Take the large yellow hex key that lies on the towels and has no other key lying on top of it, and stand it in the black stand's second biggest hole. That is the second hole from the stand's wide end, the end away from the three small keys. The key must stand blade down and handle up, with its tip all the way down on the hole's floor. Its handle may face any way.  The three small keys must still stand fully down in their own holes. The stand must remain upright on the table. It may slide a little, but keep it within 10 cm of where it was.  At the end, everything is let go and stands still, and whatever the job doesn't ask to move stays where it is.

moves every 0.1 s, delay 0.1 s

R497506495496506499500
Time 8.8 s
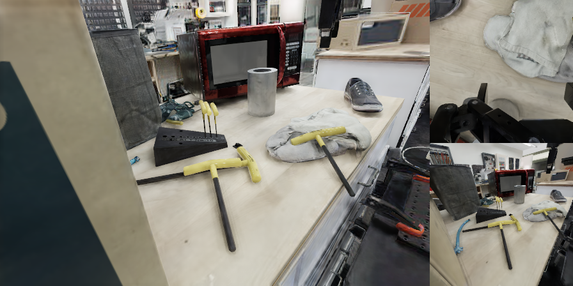C529 R573518397510599513444516418087e649429305

R494511490492512498500
R492516485488518497500
R489517484486521496500
R487516484485522495500
R486516485485522495500
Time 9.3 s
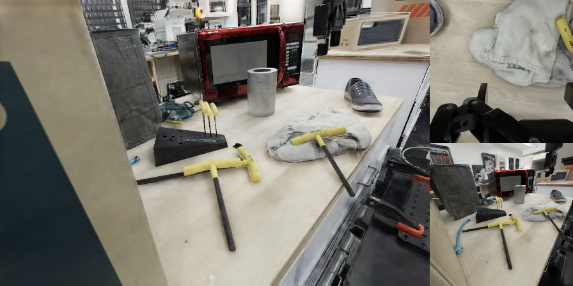C529 R572523393513599503434510425087e646428308

R485515485485522495500
R485515485485522495500
R486515485484523495500
R487514485484523495500
R487514486485523495500
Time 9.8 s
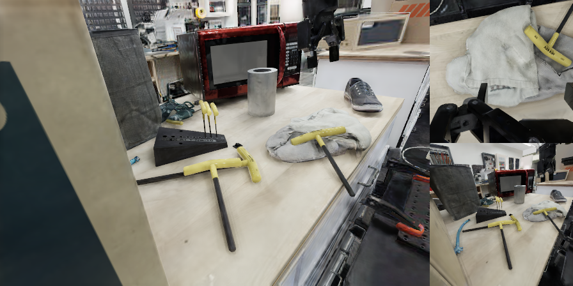C529 R567530386515596478416501446087e636427318

R487514486485523496500
R487514485485522496500
R488513485484522495500
R489512486485522495500
R490511488486520496500
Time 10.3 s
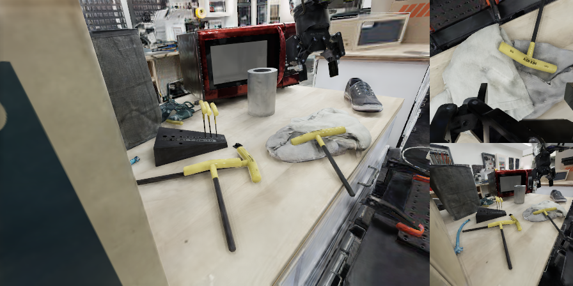C529 R563537379511590458404498471087e630428325

R491508490488517496500
R493506491490514497500
R495504493492511497500
R496502493493509498500
R496502493494509498500
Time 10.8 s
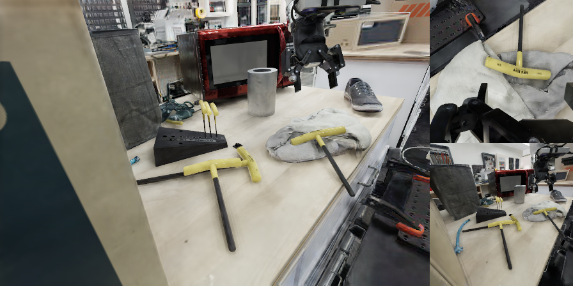C529 R561542376506584446401499488087e626429330

R497502493494509498500
R497502493494508498500
R499501494495506499500
R500500496496505499500
R501498497497504499500
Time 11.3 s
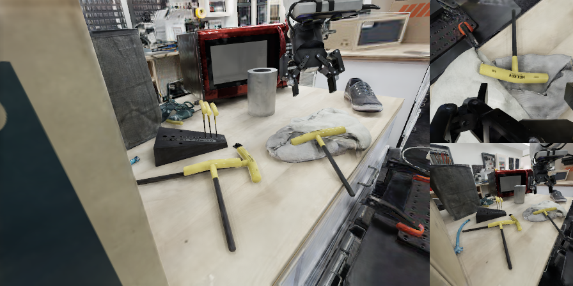C529 R559544374503581442400500494087e624430332

R501497497498503499500
R501496497498503499500
R501496497498503500500
R501496498
R501497499
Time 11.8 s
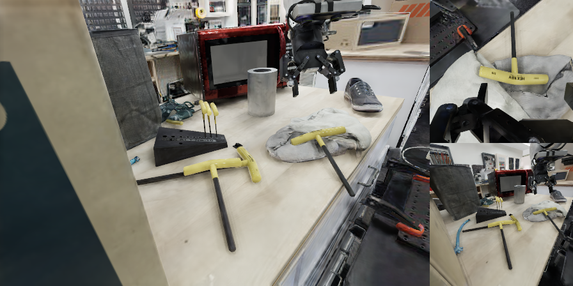C529 R559544374502580441400500497087e624430333

R501497499
R500498499
R500498499
hold
hold
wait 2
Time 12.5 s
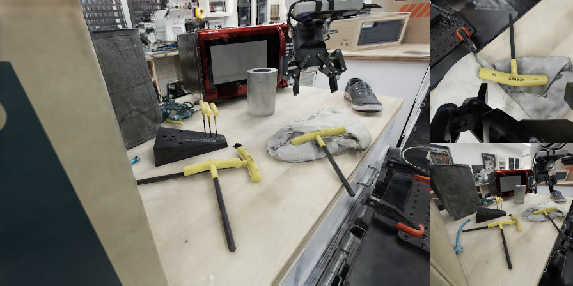C529 R559543374501580440400500498087e624430333

hold
hold
hold
R501511492500500499460
R501520484501500499460
R501531476501500500460
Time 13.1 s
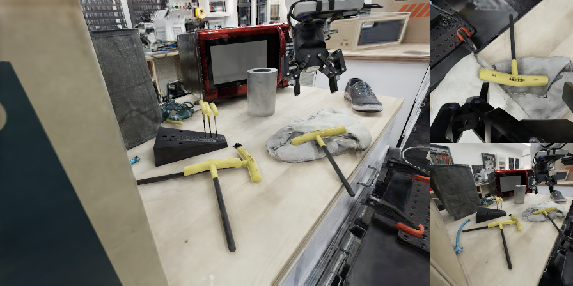C529 R560544373501580440400500498079e625430332

R499539471502500500460
R499540470503500501463
R499530479503500501472
R499526483503500501482
R498523487503500501491
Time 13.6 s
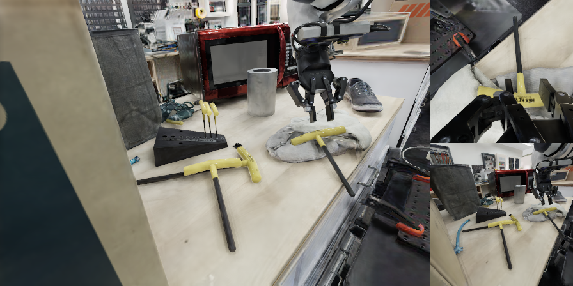C529 R561555363502579439400501499032e624430332

R497522488
R497521489
R496516492
R496515495
R496514497
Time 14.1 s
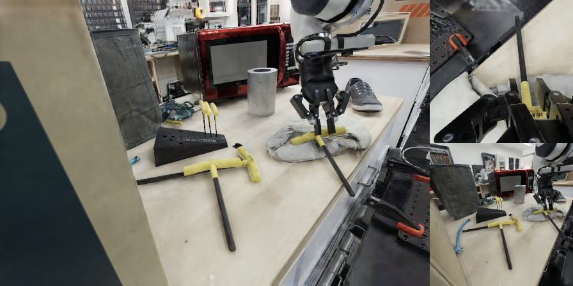C529 R561561359502580440400502500027e623430331

R496515497
R495516497
R495515497
R495514498501498502500
R495514498501498502500
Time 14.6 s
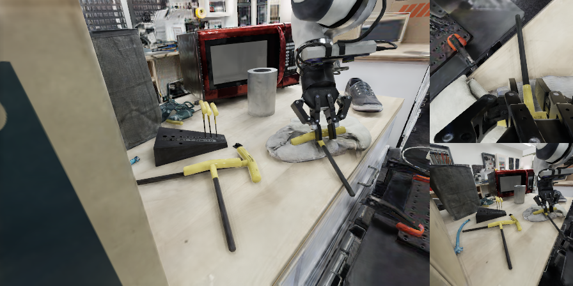C529 R561564357501580440400502501027e623430331

R495512500501498502500
R495511500501497502500
R495509501501497502500
R495508501501497503500
R495507502502498503500
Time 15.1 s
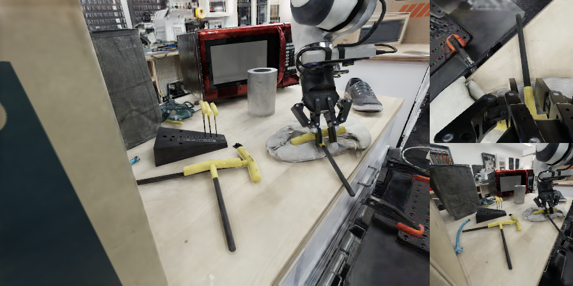C529 R561565356501580440400502501027e622430332

R495507502502498503500
R496506501
R498505500
R499503500
hold
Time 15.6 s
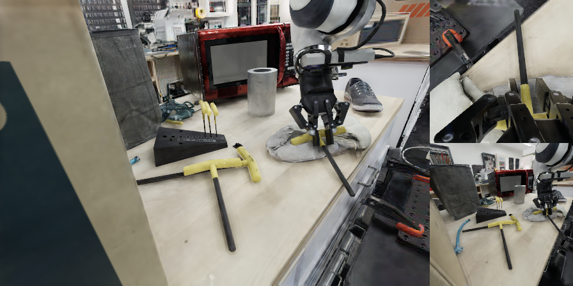C529 R560567356501581441400500499027e621430332

hold
hold
hold
R500499500500500500472
R500499500500500500472
R500499500500500500476
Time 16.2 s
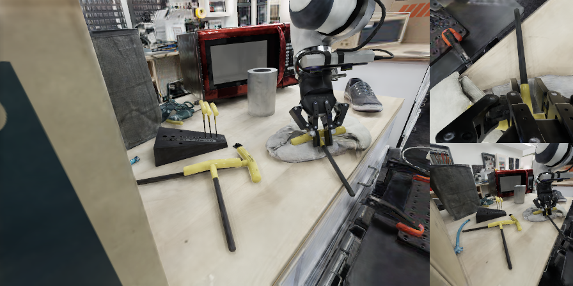C529 R560567356501581441400500499019e621430333

R500499500500500500485
R500499500500500500488
R500499500500500500488
R500499500500500500488
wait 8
R498476501503499500490
R496453502506498501490
R490433502512495503490
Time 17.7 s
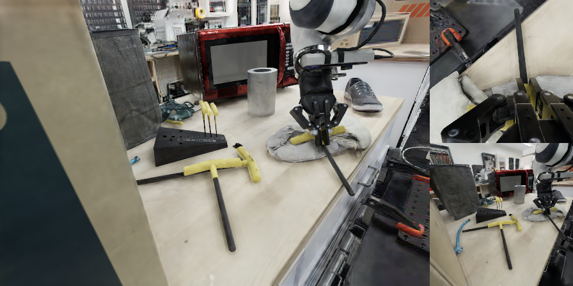C529 R560566357500581442400499498012e622430331

R486421503519493504490
R480419503523492505490
R477421503525492505490
R471427504525492504490
R467433507525492504490
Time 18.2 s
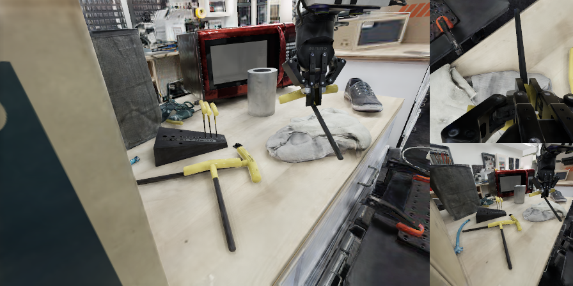C529 R550539358496593462401491487012e637427314

R459440510525492504490
R452445512525492504490
R444451514525493505490
R439456515524493505490
R441465515522494505490
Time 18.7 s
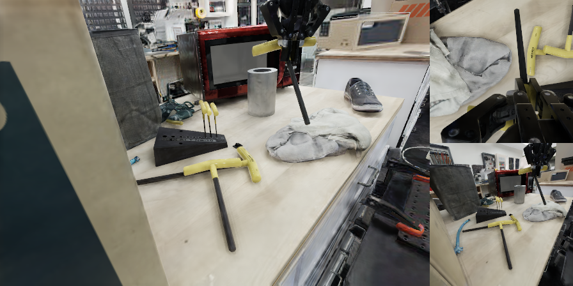C529 R534517360490599493405488472012e643428305

R444473515519494504490
R446479516517495504490
R459488514511497502490
R458491514511497502490
R454492515512497503490
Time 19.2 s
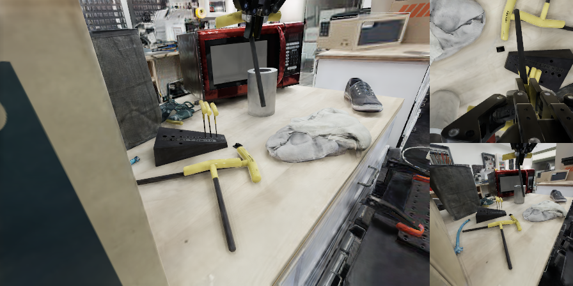C529 R517507362483598514408489462012e639428306

R447491515515496503490
R457494512511497502490
R455497513511497503490
R452499516512497504490
R447500518514497505490
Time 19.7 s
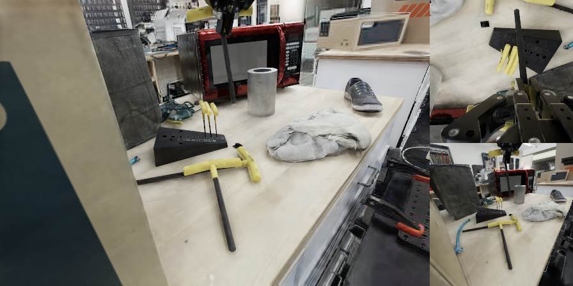C529 R504504364478594527411492455012e632428310

R456502515511498503490
R455508515511497503490
R453512517512497504490
R448516518514496505490
R458514515510497504490
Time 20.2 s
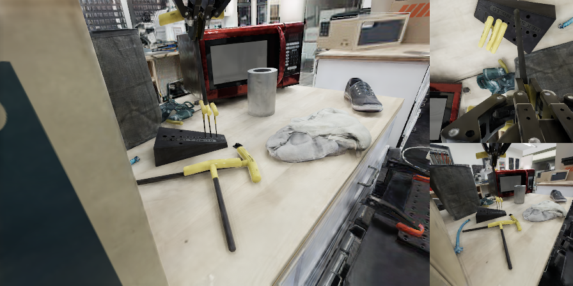C529 R490505366472587542414497449012e623428316

R460521515509497504490
R461525516509497505490
R461529517510497505490
R467526513507497504490
R472526511504498503490
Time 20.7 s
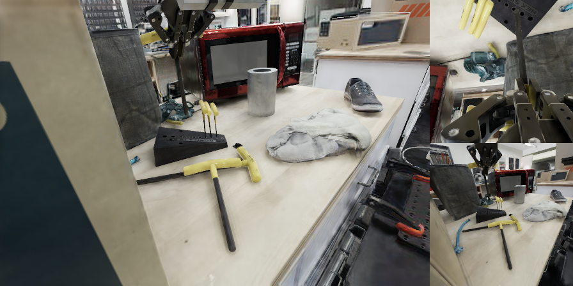C529 R479514370466579551417500445012e614431323

R477523510502499502490
R480520510
R482518510
R484516510
R485513509
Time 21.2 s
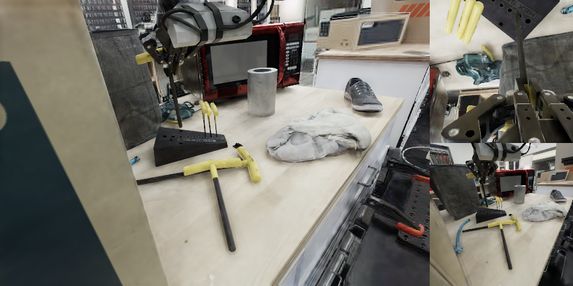C529 R474522371465578552418501443012e608433329

R486512509
R487511509
R488510509
R488511509
R489508508
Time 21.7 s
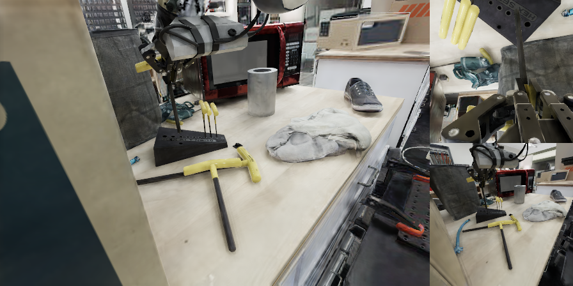C529 R473526372465578552418501443012e606435331

R489506508
R490503507
R490502507
R491501507
R491502507
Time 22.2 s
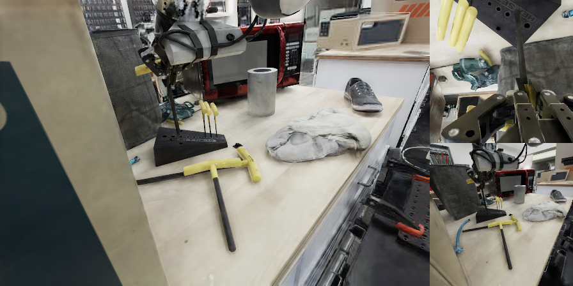C529 R472527372465578552418501443012e605435331

R492502506
R494502504
R497501502
hold
hold
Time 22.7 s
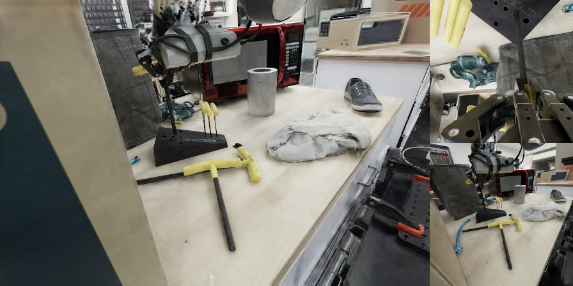C529 R470528374464577553417500444012e603436333

hold
R502499500
R502499500
R502499500
R502499500
R502499500
R502499500
R502499500
R502499500
R502499500
R502499500
R502500500
R502500500
R502501500
R502501500
R500502504
R498503507
R497504508
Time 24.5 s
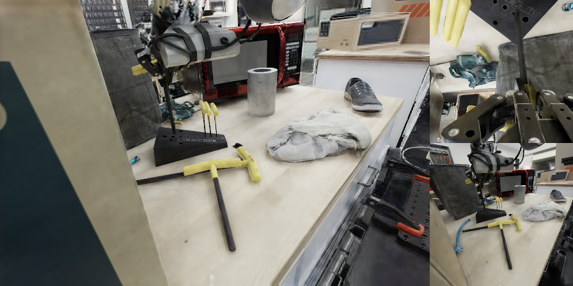C529 R470528375464577553417500444012e603436333

R495504508
R493505507
R491506507
R491508505
R490510504
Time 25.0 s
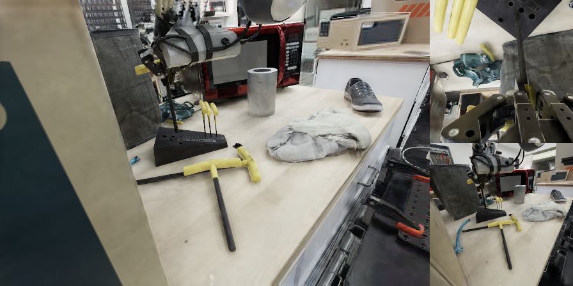C529 R470528377465576554417501444012e603437333

R490509502
R490507501
R490505501
R490504501
R490504501
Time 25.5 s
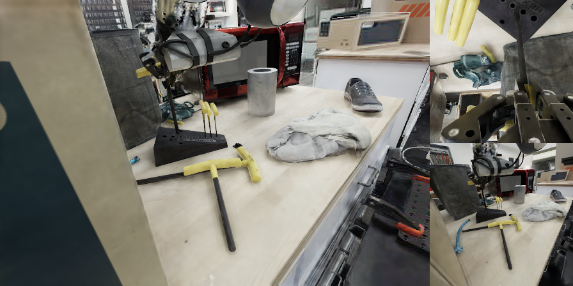C529 R470529378465577554417501444012e602437334

R491504501
R492503501
R495501501
R497500500
hold
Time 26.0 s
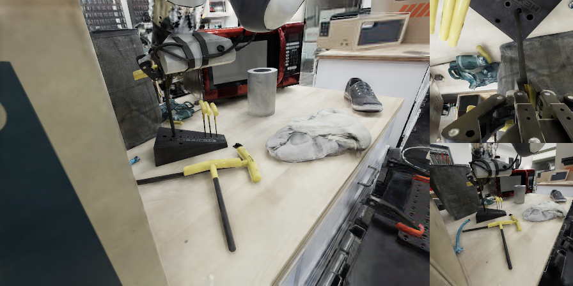C529 R468531378464577553417500444012e600438335

R501499499
R502499498
R502499498
R502499499
R502499499
R502499500
R502499500
R502499500
R502499500
R502499500
R502499500
R502499500
R502499500
R502499500
R502500500
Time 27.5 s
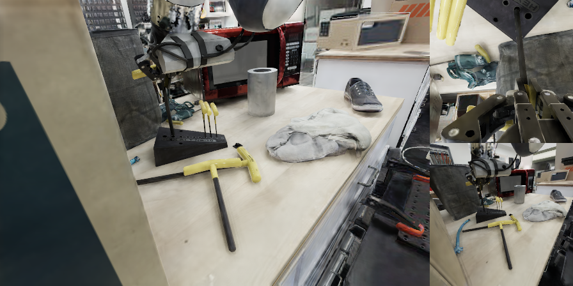C529 R467530378464577553418500443012e600438335

R503502500
R503504499
R503505499
R502505500
R500504500
R499504500
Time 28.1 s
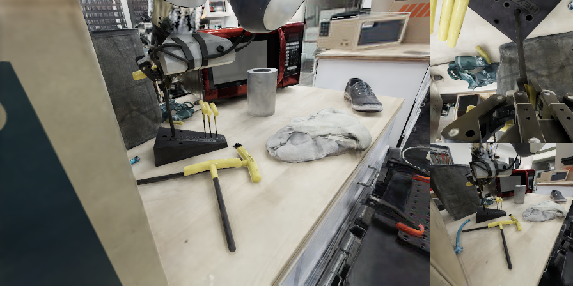C529 R468531378464577553418500443012e600438335

R498504500
R497504500
R496505499
R495505499
R494506499
R493507500
R493507500
R492507501
R492507501
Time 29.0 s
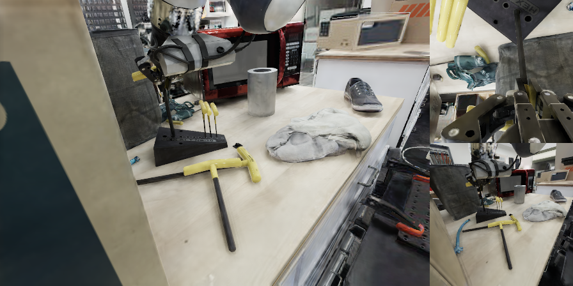C529 R468531377464577553418501443012e600439335

R493507501
R493507501
R493507501
R493507501
R493506501
R494505501
R495502502
R497498502
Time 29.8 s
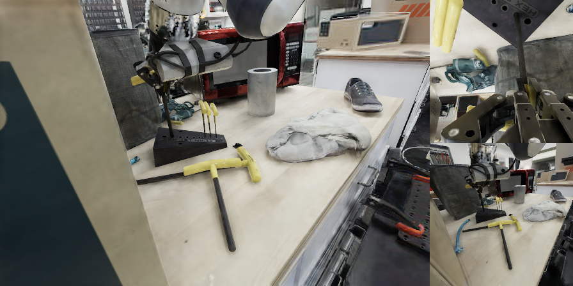C529 R466534377464577553417500443012e598440336

R499496501
R500496501
R501497501
R502498500
R502498500
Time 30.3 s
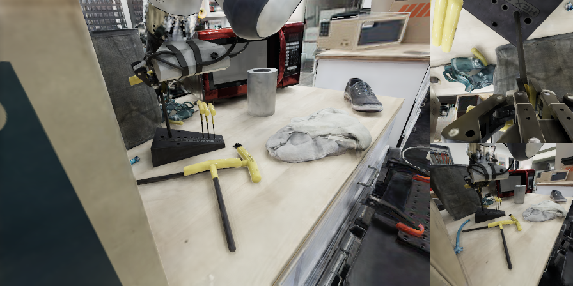C529 R465533377464577553417500444012e598440336

R502498500
R502499500
R502499500
R502499500
R502499500
R502499500
R502499500
R502499500
R502500500
R502501500
R502501500
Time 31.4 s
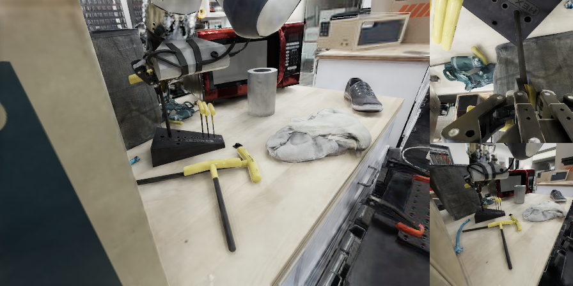C529 R465533378464577553417500444012e598440336

R502501500
R503504500
R503507500
R502507500
R502509499
R501511499
R501511499
R500512499
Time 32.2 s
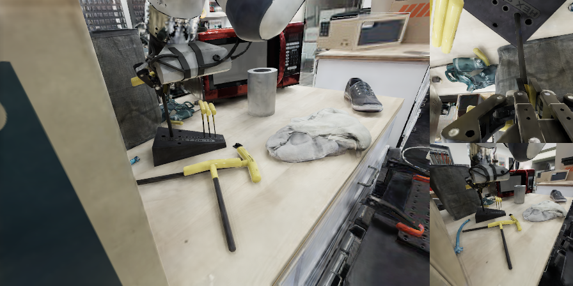C529 R466534378464576554417501444012e598440336

R499513499
R498513498
R497514498
R496515498
R495515498
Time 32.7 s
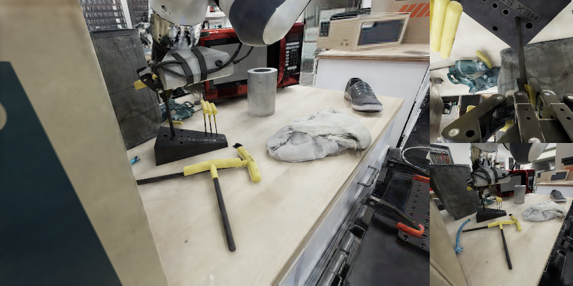C529 R467536378465576555417502444012e597440336

R495515498
R495516498
R494514497
R494515497
R494516497
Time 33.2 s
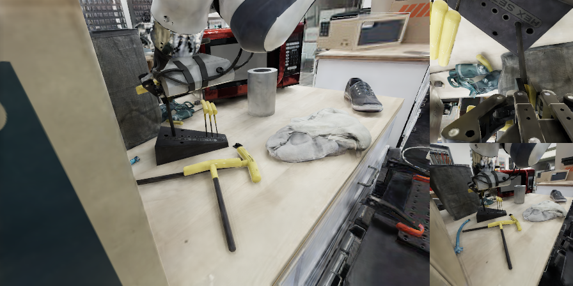C529 R468539378465576555417502444012e596441337

R494514497
R494512497
R494510497
R494510497497499501490
R494510497
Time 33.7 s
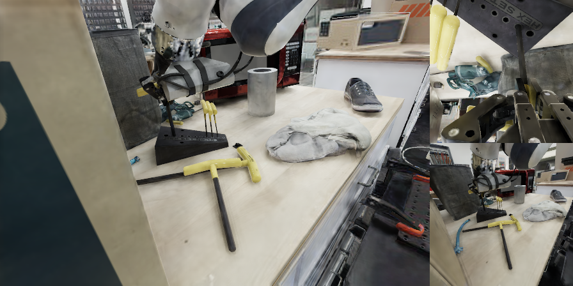C529 R468540378465576555417502444012e596441337

R495510496
R500500500500500500490
hold
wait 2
R500500500500500500522
R500500500500500500522
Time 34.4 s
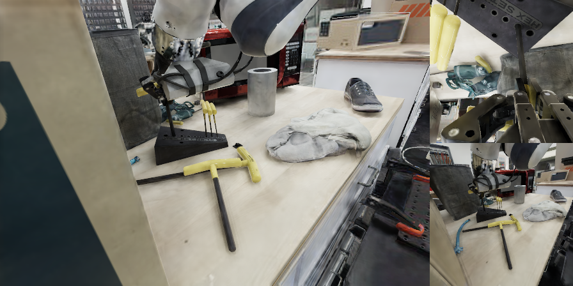C529 R467540379464576555417501444012e596441337

R500500500500500500521
R500499500500500500512
hold
hold
hold
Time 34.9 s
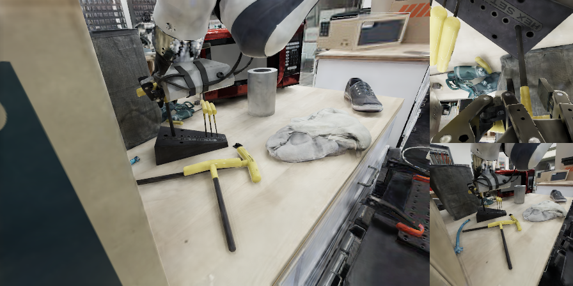C529 R467541379464576555417501444034e596441337

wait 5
R502496497
R505494493
R510488485
R517483477
R525475469
R532468464
R534469467
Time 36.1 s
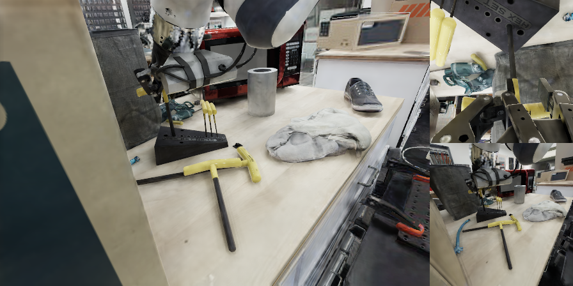C529 R468535372462575554418500443034e599439334

R533473473501502497500
R528485484501501496500
R522495492501501496500
R516502498500501496500
R513505499500501496500
